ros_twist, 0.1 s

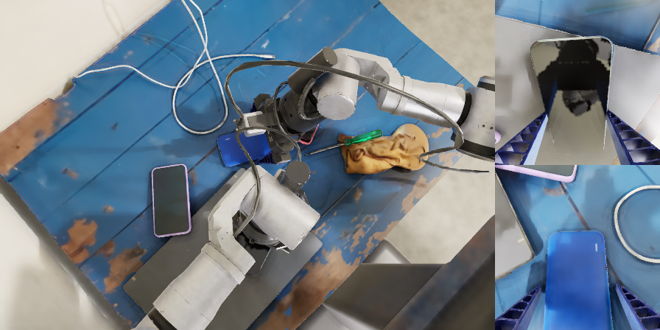R 437 -34 12, 28 55 -79, 89 -45 1, 94. L 276 103 54, -1 4 -100, -96 -29 0, 74. Camera 249 159 907, 17 -16 -97, -69 -72 0

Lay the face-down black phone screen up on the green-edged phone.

right_twist: {linear: {x: 0.000, y: 0.000, z: 0.000}, angular: {x: -0.03, y: 0.01, z: 0.01}}
right_gripper: {position: 0.095}
left_twist: {linear: {x: 0.000, y: 0.000, z: 0.000}, angular: {x: 0.00, y: 0.00, z: 0.00}}
left_gripper: {position: 0.033}
